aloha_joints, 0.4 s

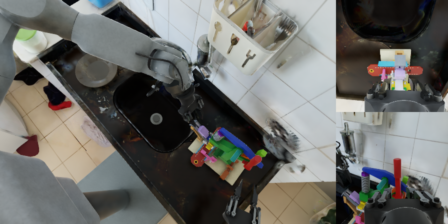R joints 22 -23 -74 130 71 -2 -3, 462 -315 454, 87 36 -33, 41 -90 11, 35. L joints -47 -69 96 -83 101 -26 -32, 533 -68 344, 6 -49 -87, 99 11 1, 41. Camera 293 -157 1080, 23 25 -94, 73 -68 0
[-0.821, -1.201, 1.678, -1.454, 1.762, -0.450, -0.562, 0.46, 0.378, -0.408, -1.283, 2.273, 1.242, -0.033, -0.048, 0.39]

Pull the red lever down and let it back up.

[-0.821, -1.201, 1.678, -1.454, 1.762, -0.451, -0.562, 0.47, 0.395, -0.381, -1.303, 2.283, 1.233, 0.036, 0.011, 0.38]
